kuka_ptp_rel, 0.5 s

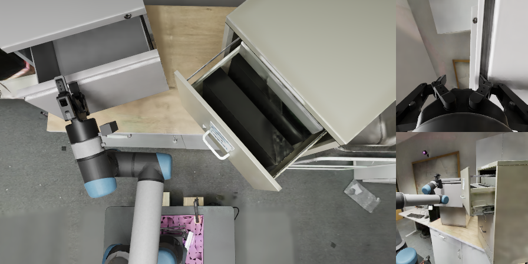R joints -182 -95 107 -210 -72 96, 545 188 678, 92 27 30, 28 9 -95, 85. Camera 290 -143 1414, 17 0 -99, 0 -100 0

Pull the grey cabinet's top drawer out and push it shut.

PTP_REL {A1 2.98, A2 8.45, A3 -8.10, A4 -0.09, A5 -2.83, A6 -0.99}
